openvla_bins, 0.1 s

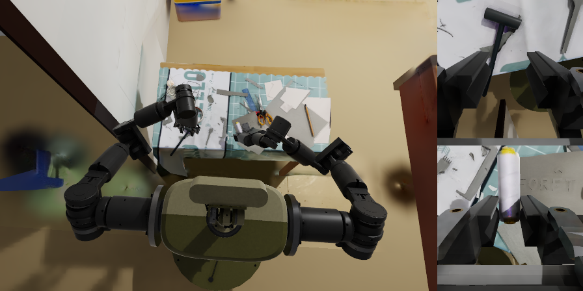R 104 -56 1257, -20 -14 97, 93 -34 14, 20. L -140 -62 1242, -7 36 93, 96 28 -4, 36. Camera 1257, 1 -30 -96

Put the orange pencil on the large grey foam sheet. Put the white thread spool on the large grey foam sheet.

151 125 130 125 129 133 0 121 132 131 125 132 141 124
